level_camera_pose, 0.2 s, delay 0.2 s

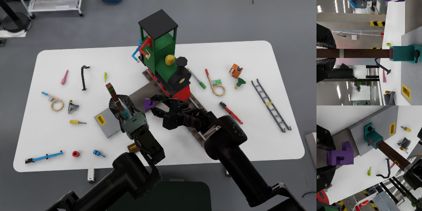R -35 789 344, -73 48 48, 11 -62 78, 28. L -163 671 312, -58 15 80, -81 0 -59, 18. Camera 856, -1 92 39, 100 1 0
R491697336427548548511438578028 L459668328442515580419500441018

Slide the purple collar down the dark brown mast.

R491697336427548548511438578000 L459670328442515580419501441000
